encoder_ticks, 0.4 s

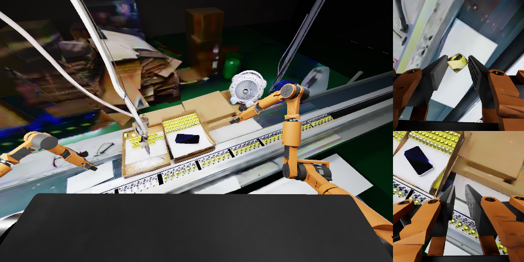R joints 142 -82 -90 -77 31 108 -40, 584 -220 339, 32 38 -87, 76 -65 0, 18. L joints -85 -36 103 -103 -55 79 17, 374 613 157, 5 -9 -99, -57 -82 5, 36. Torso joints 22. Base. Camera 55 -2 921, 61 0 -79, 0 -100 1
3666,1118,1023,1172,2403,3278,1597,18,1082,1641,3218,876,1425,2941,2244,36,22,0,0,2048

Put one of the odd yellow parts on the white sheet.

3666,1118,1023,1172,2403,3278,1597,19,1266,1663,3057,881,1429,2886,2219,31,22,0,0,2048
